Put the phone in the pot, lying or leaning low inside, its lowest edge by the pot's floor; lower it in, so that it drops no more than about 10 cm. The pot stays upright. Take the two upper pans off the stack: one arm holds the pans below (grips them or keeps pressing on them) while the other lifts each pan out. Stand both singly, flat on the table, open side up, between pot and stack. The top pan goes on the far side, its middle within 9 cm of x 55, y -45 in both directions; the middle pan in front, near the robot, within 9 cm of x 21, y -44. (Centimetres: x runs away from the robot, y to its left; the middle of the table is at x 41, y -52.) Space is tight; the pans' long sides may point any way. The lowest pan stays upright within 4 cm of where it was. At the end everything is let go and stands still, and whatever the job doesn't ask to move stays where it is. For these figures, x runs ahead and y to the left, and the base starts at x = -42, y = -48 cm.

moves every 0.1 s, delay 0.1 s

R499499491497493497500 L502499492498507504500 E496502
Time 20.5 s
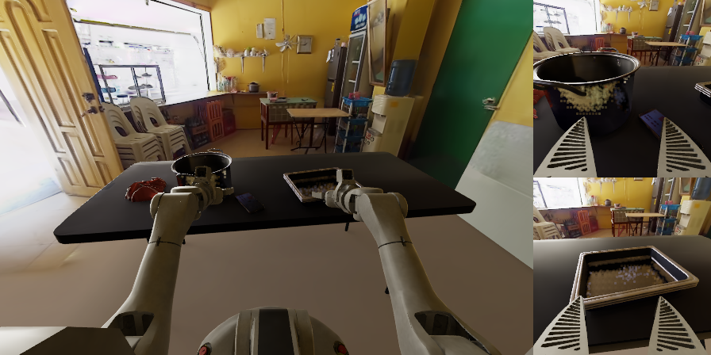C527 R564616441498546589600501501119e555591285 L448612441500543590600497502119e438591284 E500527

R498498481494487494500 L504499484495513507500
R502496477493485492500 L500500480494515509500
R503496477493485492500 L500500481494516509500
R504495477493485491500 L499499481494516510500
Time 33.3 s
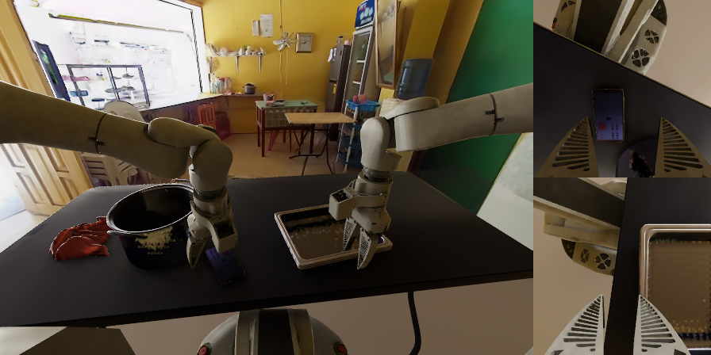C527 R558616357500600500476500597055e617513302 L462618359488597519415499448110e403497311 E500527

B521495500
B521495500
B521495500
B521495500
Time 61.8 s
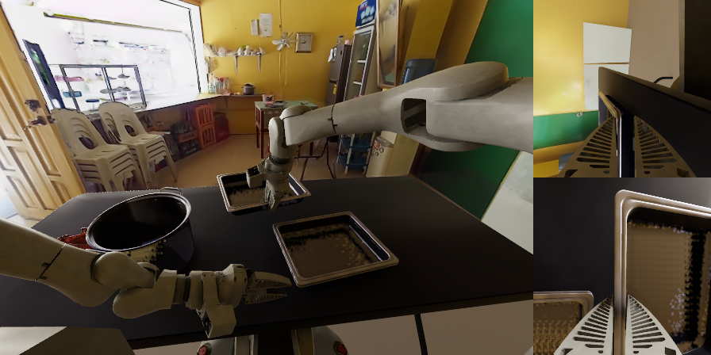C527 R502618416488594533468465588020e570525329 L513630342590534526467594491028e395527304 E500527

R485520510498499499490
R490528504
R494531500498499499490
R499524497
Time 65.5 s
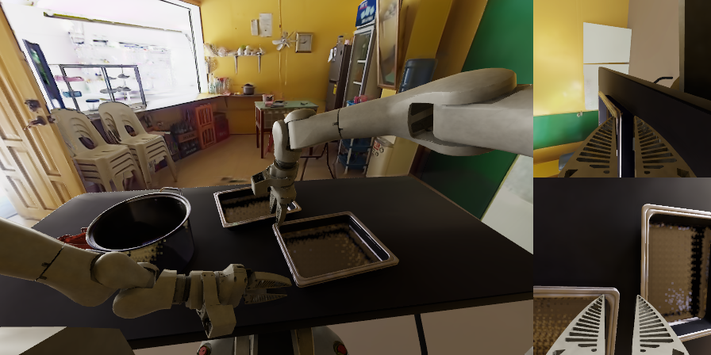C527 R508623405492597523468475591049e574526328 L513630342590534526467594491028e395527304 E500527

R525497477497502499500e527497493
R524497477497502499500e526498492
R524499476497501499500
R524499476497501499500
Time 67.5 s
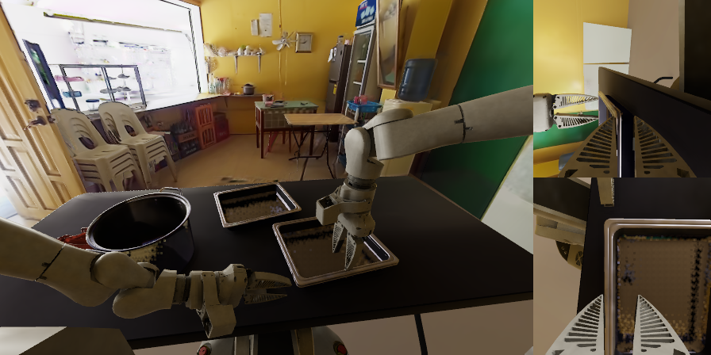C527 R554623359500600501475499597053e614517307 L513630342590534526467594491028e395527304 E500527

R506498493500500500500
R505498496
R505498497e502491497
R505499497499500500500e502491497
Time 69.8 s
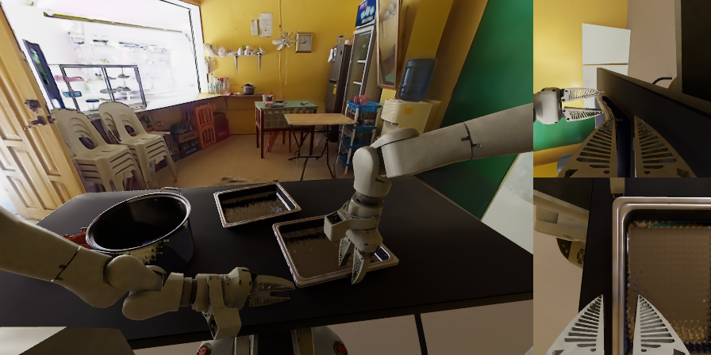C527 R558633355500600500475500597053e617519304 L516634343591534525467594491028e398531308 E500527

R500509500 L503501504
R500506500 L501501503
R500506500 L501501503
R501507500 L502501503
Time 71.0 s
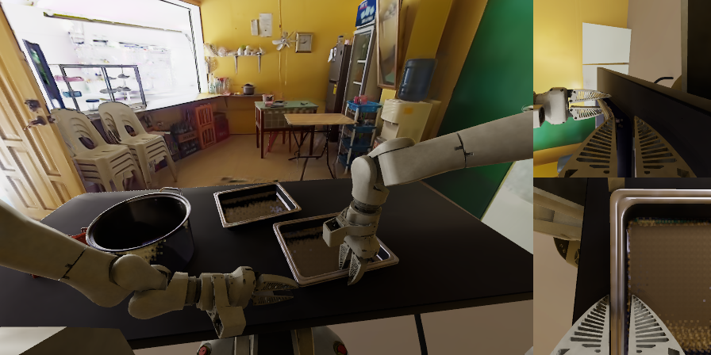C527 R558638356500600500476500597033e616521305 L518634344591534525467594491028e400531309 E500527

R500502498
R501502497
R501502497
R501501497
R501501497
R501502497
R501502497
R501501497
R501501497
R501502497
R501502497
R501501497
R501501497
R501499497 L500499500
R501497497 L500498500
R501494497 L500494500
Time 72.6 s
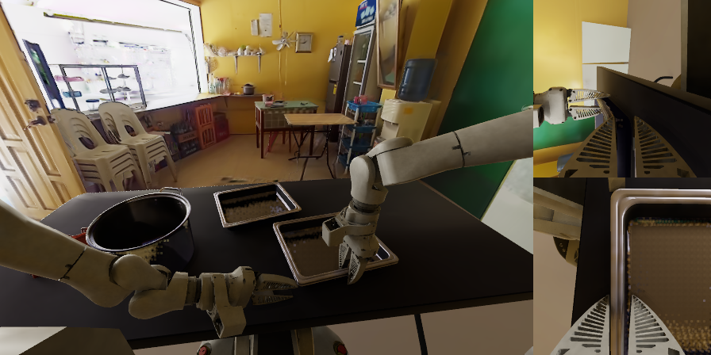C527 R558637356501600500475500597033e616521306 L518635344590534526467594491028e400531309 E500527

R500492498 L500489499
R500493498 L505493500
R500494498 L510498500
R500497498 L513497500499501500483
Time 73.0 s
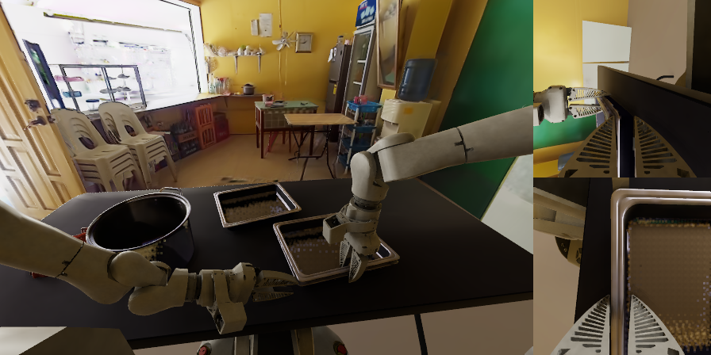C527 R559635356501600500475500597031e616520305 L518632345590534526467594491028e399530308 E500527

R499499498 L512494500499501500483
R499499498 L508494499500501499481
R499499498 L503498498500501500491
R499499498 L501499498500501500495
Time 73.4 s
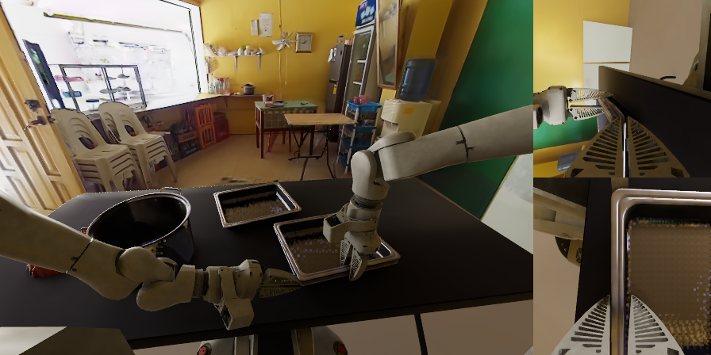C527 R559635356501600500476500597030e616520305 L522631346590534526467594490006e400530310 E500527

R499500498 L501499498500501500495
R499500498 L501499498500501500495
R499496499501500501490 L501499498
R499491499503500501490 L501499498
R500489501505501501490 L501500498
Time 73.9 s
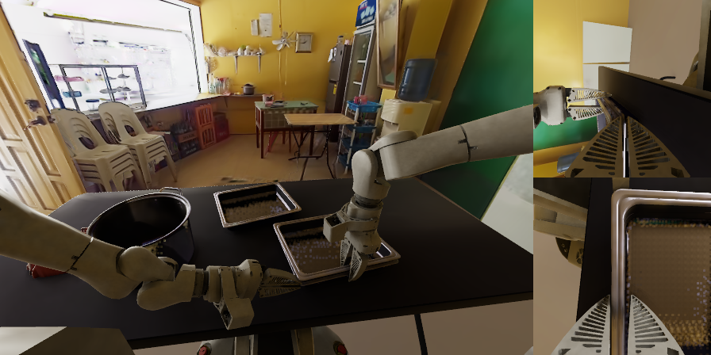C527 R558633355500600501476499597029e617519304 L522631346590534525467594490006e401529310 E500527

R501489502505500501473
R502489503506500501474
R501488504508500502476
R501487504509500502477
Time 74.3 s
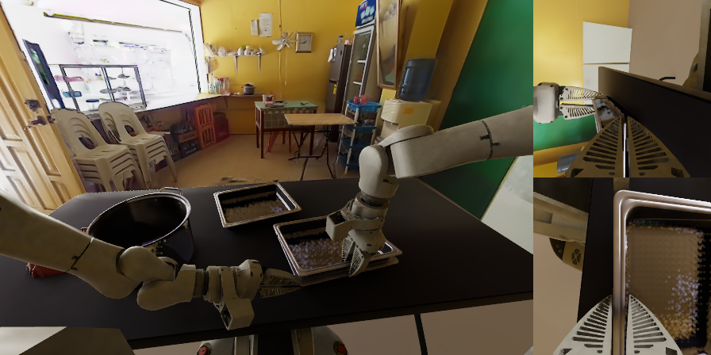C527 R558629355498600508476492597023e620518300 L522631346590534525467594490006e401529310 E500527

R501487504510500502480
R501487505510500502481
R501484509512501502481
R502485509511501502481
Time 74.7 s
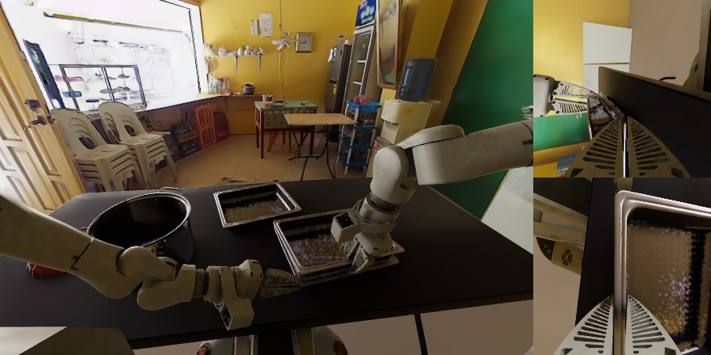C527 R558625355495598519476481595020e625519292 L522631346591534525467594491006e401529310 E500527

R502487508509500502490
R501488509508500501490
R501491509506501501490
R501492509505501501490
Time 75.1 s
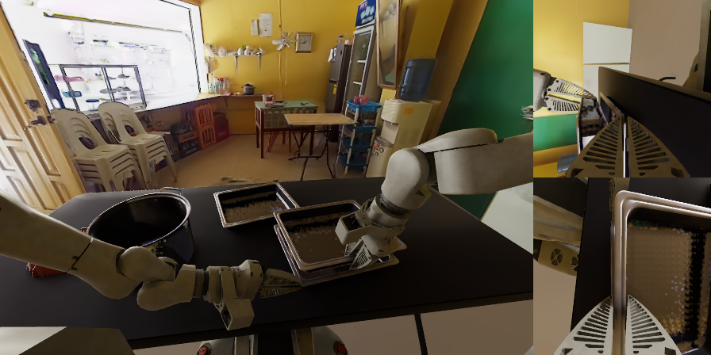C527 R558621355493596527477472593020e628521285 L522631346591534525467594491006e401529310 E500527

R502491509506500501490
R501490509508500501490
R500490508507500501490
R501493508505500500490e501495496
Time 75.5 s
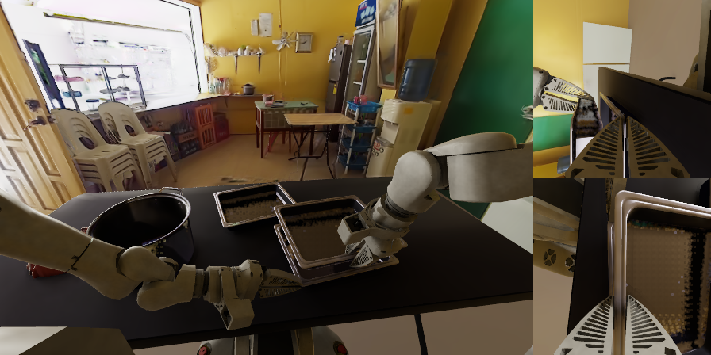C527 R558619355491594533477466591020e630522281 L522631346591534525467594491006e401529310 E500527

R502495508503501500490e500493500
R501493509
R502495509
R502496508
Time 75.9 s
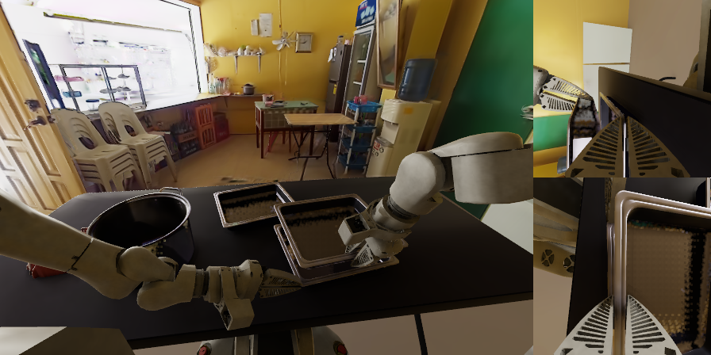C527 R558619355491594534478465591019e630521280 L522631346591534525467594491006e401529310 E500527

R502496508
R502497507
R501498505
R500499503
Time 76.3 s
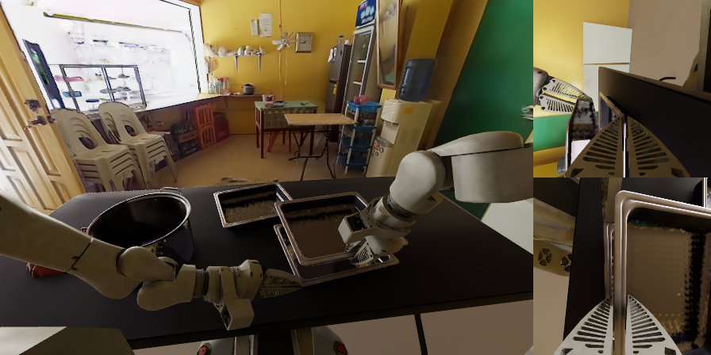C527 R558618357491593535478464591019e630521280 L522631346591534525467594491006e401529310 E500527

hold
hold
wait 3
L500500500500499500521
L500500500500499500521
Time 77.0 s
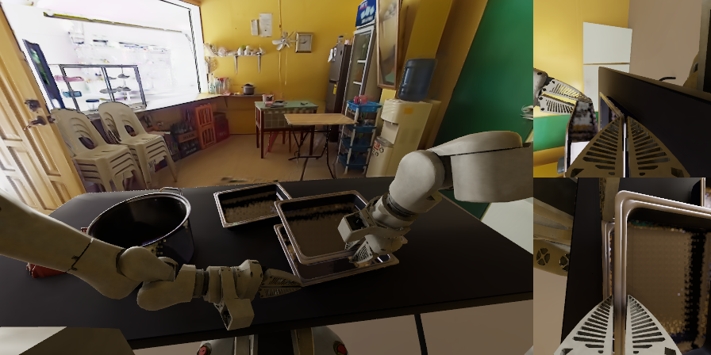C527 R558618357491593536478463590019e630521281 L522631346591534525467594491007e401529310 E500527

L500500500500500500517
hold
hold
hold
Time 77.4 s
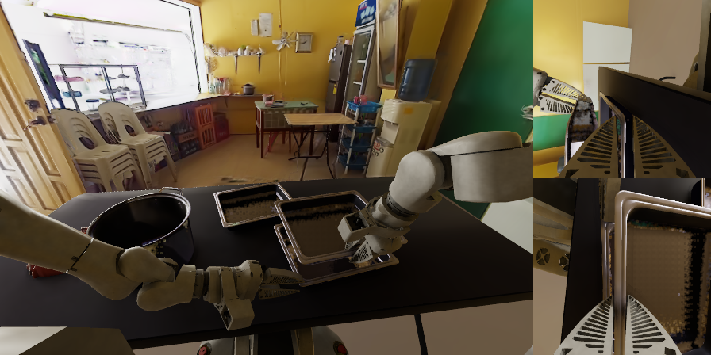C527 R558618357491593536478463590019e630521281 L522631346590534525467594491025e400529309 E500527

hold
R499500499500499500490 L487499497
R498500499500498500490 L474499494
R495499498500495500490 L475497490
R493498499500493500490 L483496487
R490497499500491500490e500490498 L496495478500499500500
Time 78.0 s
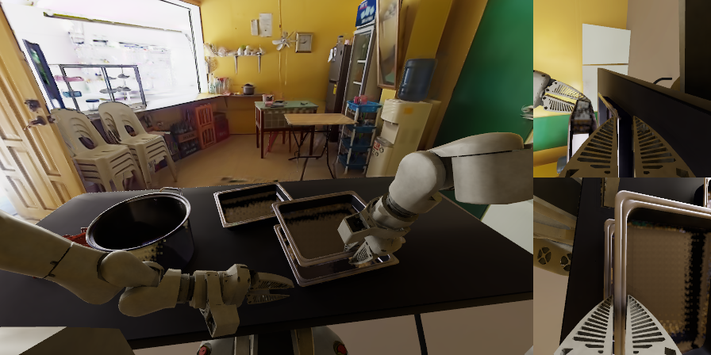C527 R557618357490593535474463589019e630520280 L514631341590535525466594491025e396528305 E500527

R488497499500489500490e500488498 L504495473
R485494501501487500490 L507495471500499501500
R484494500501486500490 L507496471
R484496497501486500490 L507496472500499501500
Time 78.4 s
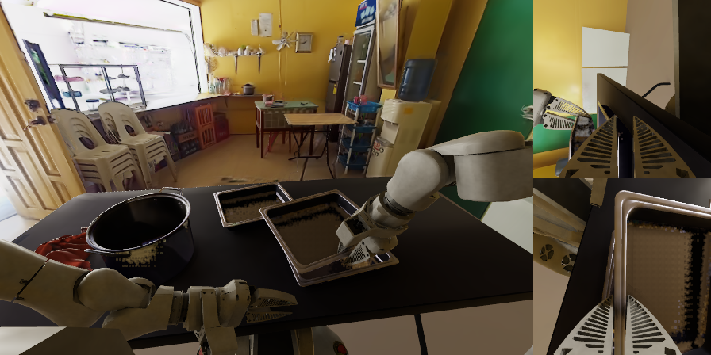C527 R552617356485593533461464584019e630518279 L516630329590536524465593490025e391529300 E500527

R484497498501485500490 L507497471
R484498497500485500490e498485504 L507497471500499501500
R484498497500486500490e497483507 L507497471499499502500
R483495499500485500490 L506497474e491508485
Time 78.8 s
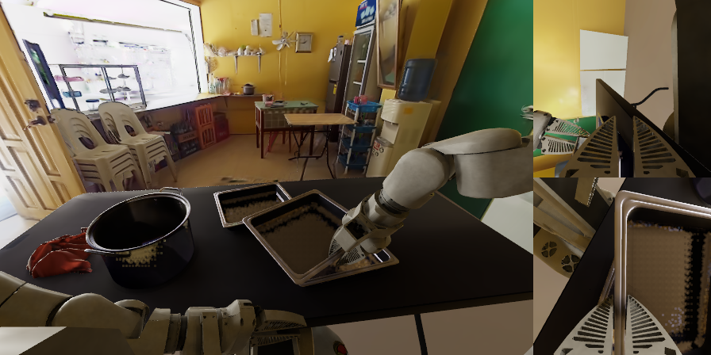C527 R545617355478593530445463575019e630515280 L519629316589538524463593490025e389531295 E500527

R483497498500485500490 L506497477e492510486
R483499499501485500490 L504499481
R482501497500485499490 L503499484
R481501497499485499490e491489518 L502499488
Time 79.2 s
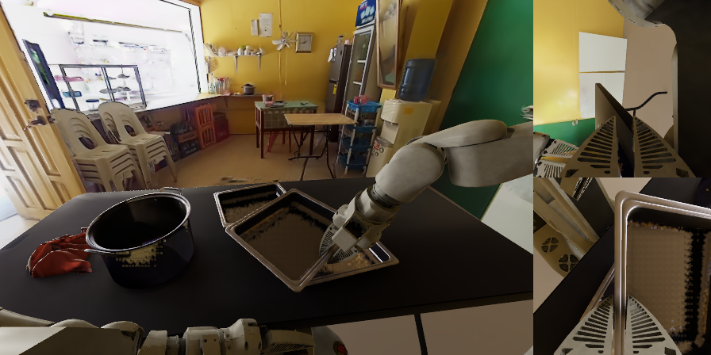C527 R539615354472593525431463562019e628511284 L521628307589539524463592490025e386534291 E500527

R481503497499485499490 L502500490
R481504496499486500490 L502500491
R480504496499486500490 L502500490
R480504498499485499490 L501500495
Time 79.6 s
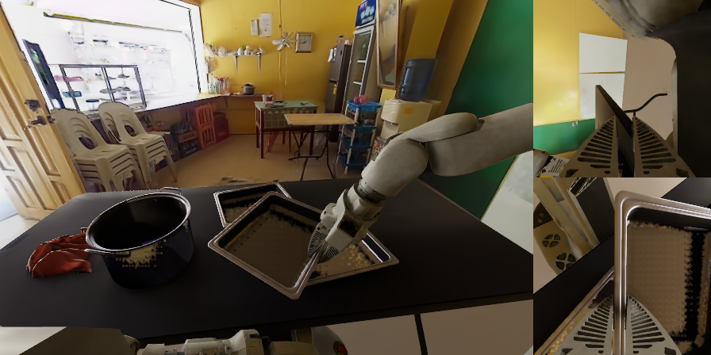C527 R531616354468593519420463548019e624507292 L522628303589539524463592490025e386535290 E500527

R480504498500485499490
R479505498500485499490
R479505498499485499490 Le497501494
R479506498499485498490 Le497501494
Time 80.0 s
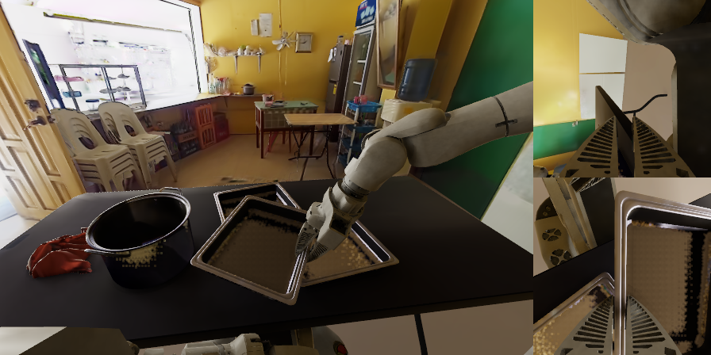C527 R522616355466593513412463531019e618505300 L523628302589539525463592490025e386536289 E500527

R479507498499485498490 L500500498
R478506498499485499490
R479506498499485499490
R481508498499486498490
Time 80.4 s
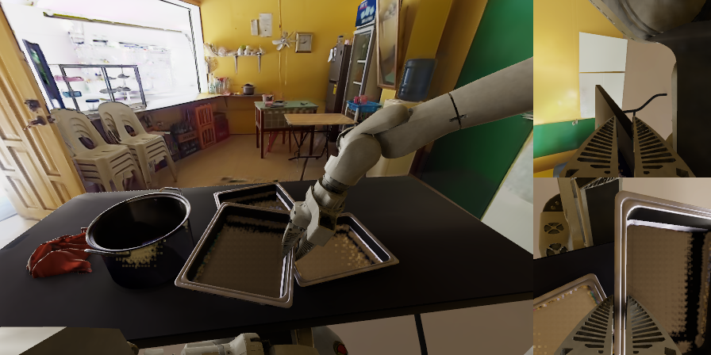C527 R513617356465594506407465512019e609505310 L523628302589539525463592489025e385536288 E500527

R482510498499488498490
R485515498499490499490e482513516
R487518497499492499490e485515513
R492521496499496498490
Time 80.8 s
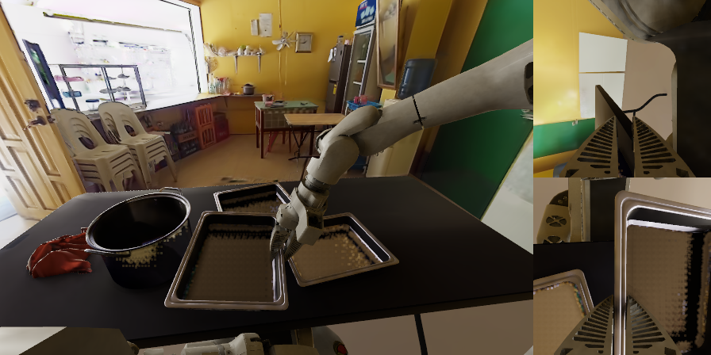C527 R506621356466594500406466498019e601508317 L523628302589539525463592489025e385536288 E500527

R495520496
R497517498
R499510499
R500508500500500499490
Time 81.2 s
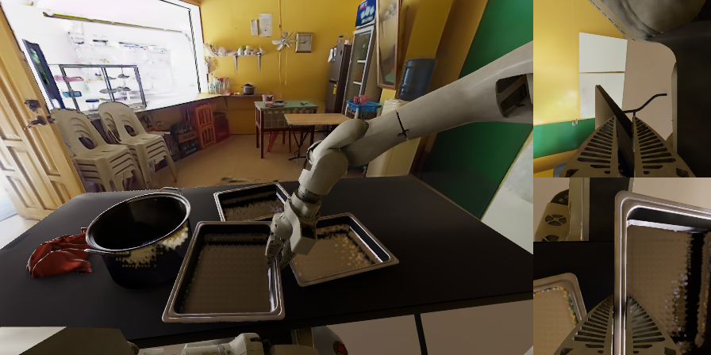C527 R503628355467594499406467496019e598512319 L523628302589539525463592489025e385536288 E500527

R500509500
R500509500
R500508499500499499490
R500508500
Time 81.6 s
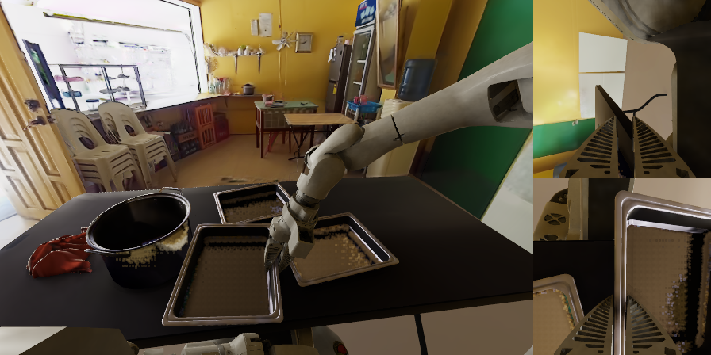C527 R503630355468595499405468496019e596513320 L523628302589539525463592489025e385536288 E500527

R500508500
R500508500500500499490
R501506499
R501503499
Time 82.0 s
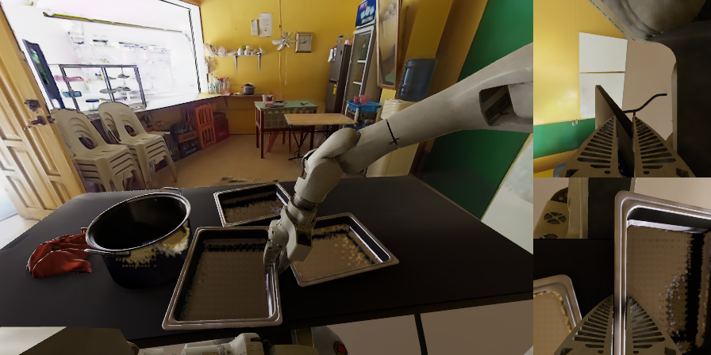C527 R502633355468595499405468496019e595514321 L523628302589539525463592489025e385536288 E500527

R502502499
R502502499
R502502499
R502501499
R502501500
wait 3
R501505500
R501508500
R500508499
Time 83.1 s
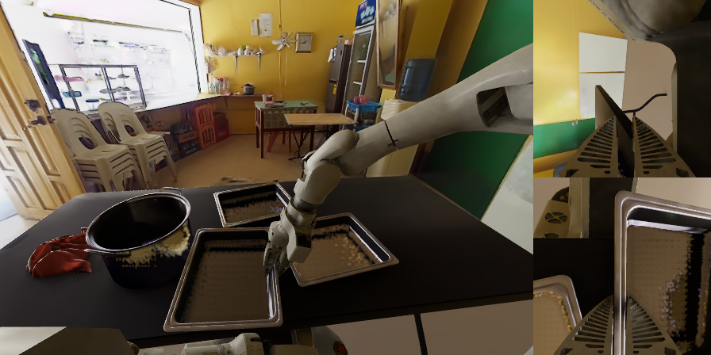C527 R502634355469595499405469495019e595515321 L523628302589539525463592489025e385536288 E500527

R499505500
R499505501
R499505501
R499506501
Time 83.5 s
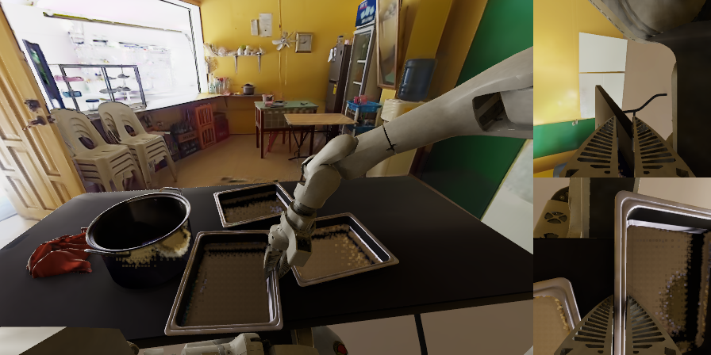C527 R502637355469595499405469495019e594516322 L523628302589539525463592489025e385536288 E500527

R499507501
R499505501
R499502500500501500524
R499500501500501500524
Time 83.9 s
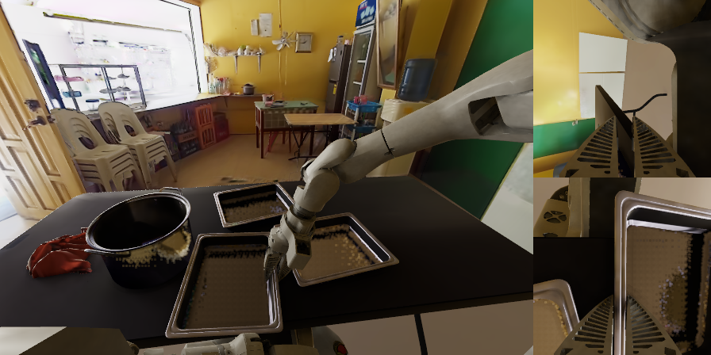C527 R502639355469595499405469495020e594518322 L523628302589539525463592489025e385536288 E500527

R500499500500500500520
hold
hold
hold
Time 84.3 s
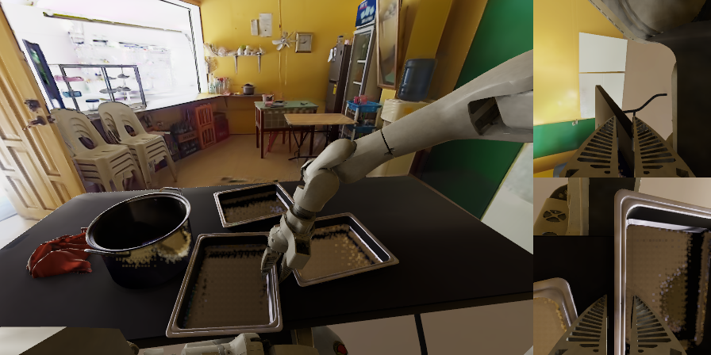C527 R502639355469595499405469496040e594517322 L523628302589539525463592489025e385536288 E500527

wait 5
R503482499
R506464500
R507454503500500500507
R506452504501500500507
R506452504501500501507
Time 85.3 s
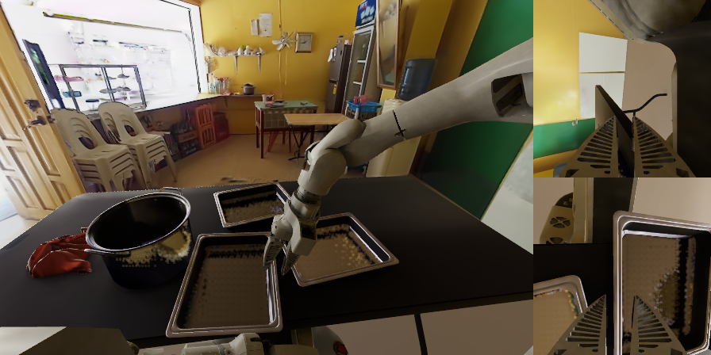C527 R505626354470595498405470496044e597511319 L523628302589539525463592489025e385536288 E500527

R506451504e512483489
R503470504
R501489503
hold
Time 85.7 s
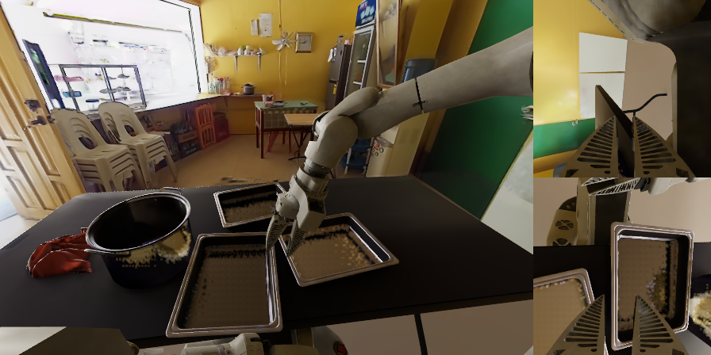C527 R507612355469595498405469496049e601505316 L523628302589539525463592489025e385536288 E500527

hold
hold
hold
hold
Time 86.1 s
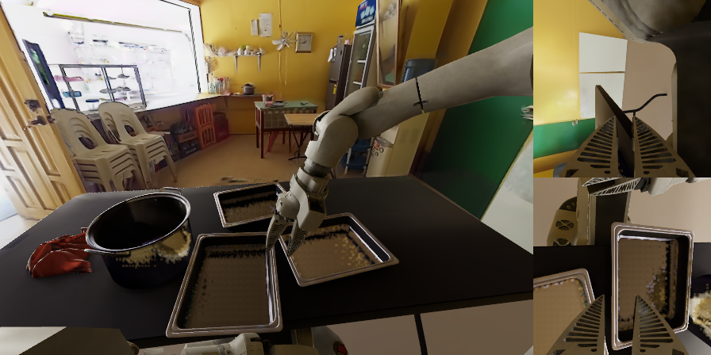C527 R507612355469595498405469496049e601505316 L523628302589539525463592489025e385536288 E500527

hold
hold
hold
hold
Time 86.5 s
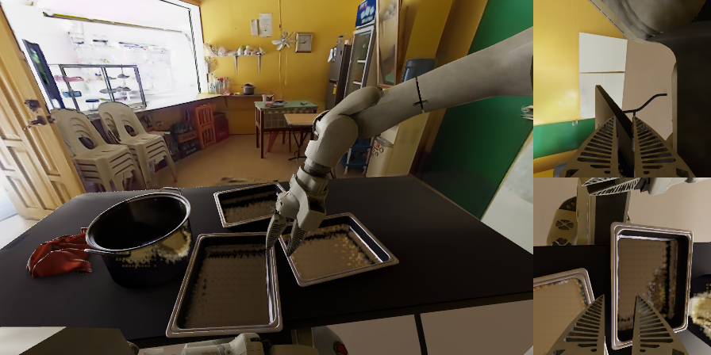C527 R507611355469595499405469496049e601505316 L523628302589539525463592489025e385536288 E500527

hold
hold
hold
hold
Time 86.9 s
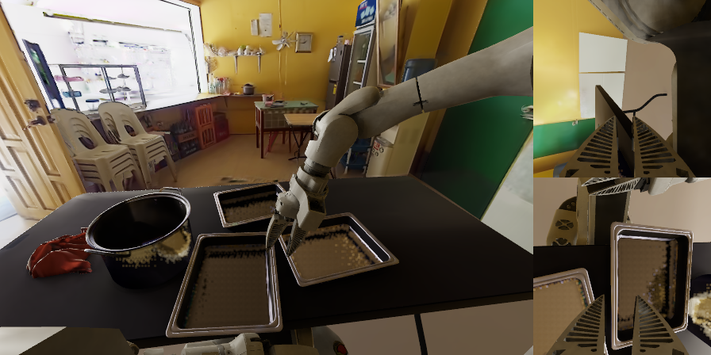C527 R507611355469595499405469496049e601505316 L523628302589539525463592489025e385536288 E500527

done
